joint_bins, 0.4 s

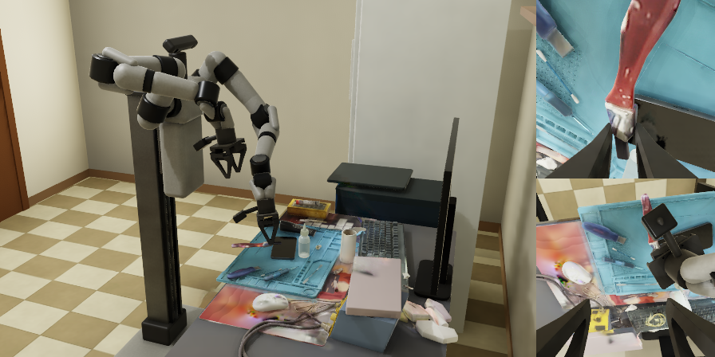R joints -63 102 -56 -136 -37 -51 -52, 292 -265 309, 17 -2 -98, 11 99 0, 59. L joints -45 0 -82 -80 -47 14 -59, 389 -198 66, 21 -22 -95, -37 89 -29, 18. Camera 900 -1663 843, -31 89 -34, 94 33 0

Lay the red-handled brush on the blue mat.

128 128 128 128 128 128 128 169 134 111 141 163 122 111 131 0
